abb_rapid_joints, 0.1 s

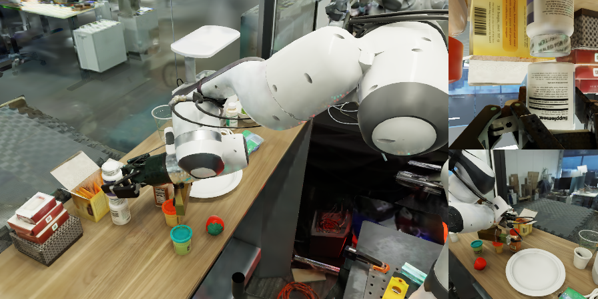R joints 39 35 -33 -107 150 145 -143, 771 147 128, 87 36 -34, -39 92 0, 47. Camera 201 630 702, 39 -72 -57, -88 -47 0
MoveAbsJ [39.2,34.6,-32.8,-107.4,150.4,145.4,-142.8], vmax, fine, tool0;
g_MoveTo 46.7;

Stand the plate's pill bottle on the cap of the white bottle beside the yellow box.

MoveAbsJ [39.0,35.7,-32.6,-107.1,150.7,144.5,-142.9], vmax, fine, tool0;
g_MoveTo 6.6;
